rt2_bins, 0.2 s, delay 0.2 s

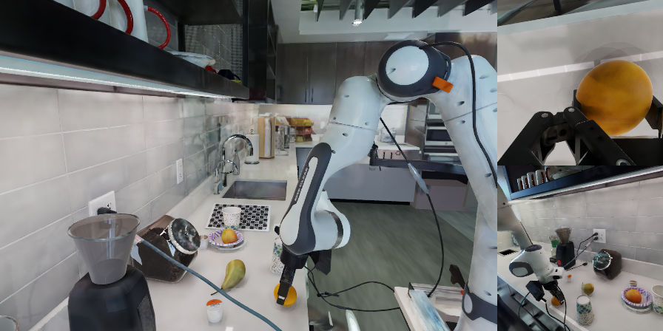R 454 -154 22, 21 -2 -98, 10 100 0, 60. Camera 396 632 575, 20 -96 -20, -98 -20 0

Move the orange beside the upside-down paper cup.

0 128 128 149 128 128 128 197
